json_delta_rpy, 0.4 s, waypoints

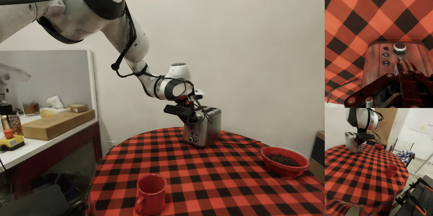R 772 143 115, 33 1 -94, -4 100 0, 0. Camera 110 -308 424, 69 68 -25, 71 -71 0

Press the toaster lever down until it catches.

{"arm": {"position": {"x": 2.7, "y": 1.7, "z": -21.8}, "rotation": {"roll": -0.1, "pitch": -0.4, "yaw": 0.3}}}
